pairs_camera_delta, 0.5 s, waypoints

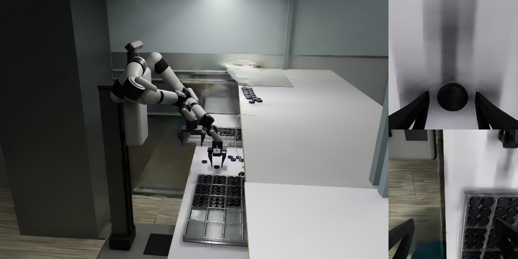R -10 75 1714, 3 94 34, 100 1 -10, 89. L 122 193 1842, -2 99 15, -100 -3 9, 49. Camera 826, 0 -94 -34

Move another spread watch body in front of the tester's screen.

L: position x=+0 y=+0 z=+0 grip=-39
